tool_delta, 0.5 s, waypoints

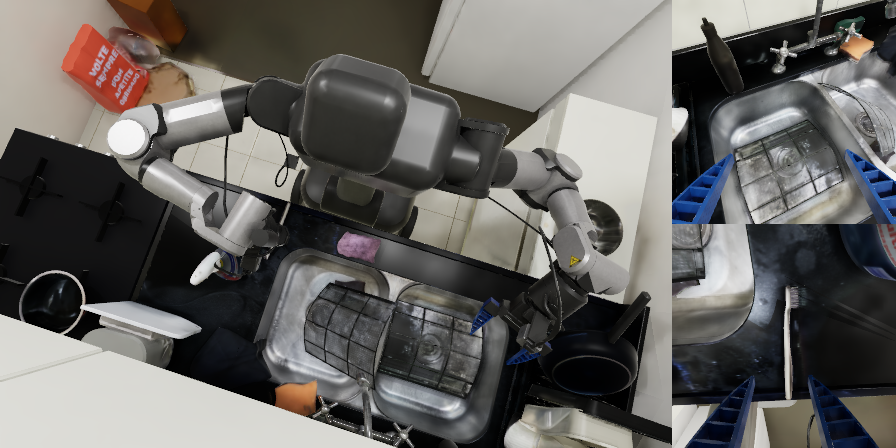R -172 1026 140, 4 100 5, -93 2 36, 49. L 366 910 -140, -52 58 -62, -77 -2 64, 102. Camera 1099, 0 99 16, 100 0 0

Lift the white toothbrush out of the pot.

R497508584498499500501
